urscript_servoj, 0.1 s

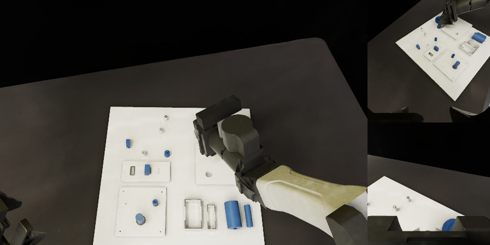R joints 15 105 47 32 0 0, 450 -126 48, 86 24 -44, 27 -96 1, 29. L joints 18 85 73 -66 45 71, 298 252 170, 38 -62 -69, -86 -52 0, 74. Camera 141 20 744, 44 -14 -89, -25 -97 3
servoj([0.2681, 1.8297, 0.8154, 0.5564, -0.0019, -0.0041]) # right
rq_move(156) # right
servoj([0.3167, 1.4763, 1.2813, -1.1477, 0.7915, 1.2470]) # left
rq_move(0) # left

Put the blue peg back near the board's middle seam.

servoj([0.2733, 1.7002, 0.8524, 0.3756, -0.0028, -0.0079]) # right
rq_move(158) # right
